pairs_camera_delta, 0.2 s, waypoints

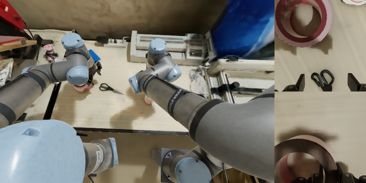R 86 -80 817, -1 38 93, 100 7 -2, 25. L -255 -76 761, -1 38 92, 46 -82 34, 74. Camera 766, 1 -38 -92

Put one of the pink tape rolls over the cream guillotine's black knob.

R: position x=+4 y=-8 z=-22 grip=-25 | L: position x=+0 y=+0 z=+0 grip=+1
